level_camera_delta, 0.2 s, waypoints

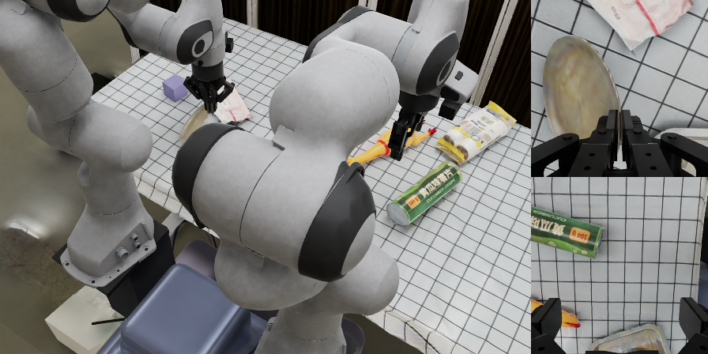R 269 778 756, 1 100 1, -54 1 -84, 85. L -140 961 1061, -1 100 0, 98 1 -20, 3. Camera 1085, 0 76 65, 100 0 0

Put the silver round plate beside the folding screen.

L488533501501500500497
